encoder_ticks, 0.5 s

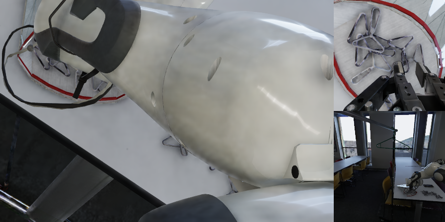R joints 5 51 -16 -92 25 160 102, 755 -136 37, 33 -9 -94, 75 -58 32, 25. Camera 302 210 696, 38 -52 -76, -22 -85 47
2107,2632,1868,1007,2330,3869,3210,25

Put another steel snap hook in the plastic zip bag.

2085,2495,1873,858,2330,3857,3137,25
